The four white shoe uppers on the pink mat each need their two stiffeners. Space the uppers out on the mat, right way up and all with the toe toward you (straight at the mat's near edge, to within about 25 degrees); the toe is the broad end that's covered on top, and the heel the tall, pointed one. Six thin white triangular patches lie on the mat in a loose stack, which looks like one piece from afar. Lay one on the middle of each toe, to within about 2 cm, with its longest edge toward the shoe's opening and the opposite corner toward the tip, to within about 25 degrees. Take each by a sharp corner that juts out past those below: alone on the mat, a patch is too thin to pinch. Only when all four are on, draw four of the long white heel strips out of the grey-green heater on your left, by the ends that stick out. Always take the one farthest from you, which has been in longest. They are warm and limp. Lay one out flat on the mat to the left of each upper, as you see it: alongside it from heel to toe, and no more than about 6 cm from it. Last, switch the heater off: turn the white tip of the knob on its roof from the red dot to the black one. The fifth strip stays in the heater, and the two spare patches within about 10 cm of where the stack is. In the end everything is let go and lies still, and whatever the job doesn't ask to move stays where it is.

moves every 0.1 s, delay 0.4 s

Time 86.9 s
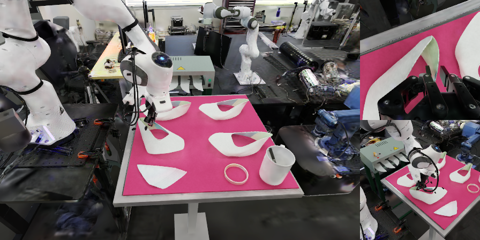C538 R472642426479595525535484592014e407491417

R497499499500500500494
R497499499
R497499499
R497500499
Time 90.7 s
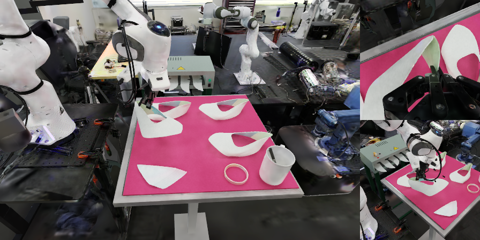C538 R471619425479595523541487590006e390484417

R519504487492527498494
R520504487493527497494
R520504487493527497494
R520504487494527497494
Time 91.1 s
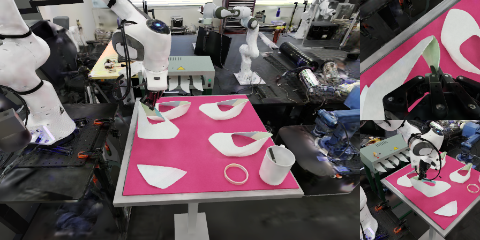C538 R476619421485597521563493578006e390484417

R519504487494527497494
R519503487495527496494
R519503487495528496494
R519503487496528496494
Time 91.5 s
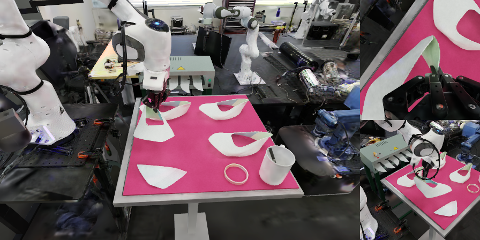C538 R480619417491598518581497558006e391484416

R519503487496528496494
R519503487496527496494
R520503487496527496494
R520503487497527495494
